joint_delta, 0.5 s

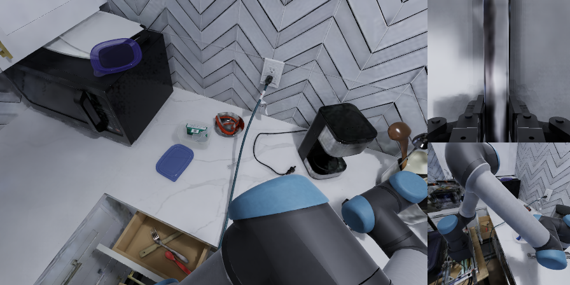R joints -221 -57 97 -129 -90 -194, 565 -312 35, -1 0 -100, 44 90 -1, 17. Camera 157 12 827, 53 24 -81, 41 -91 0

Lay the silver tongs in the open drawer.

R521367552584500392483
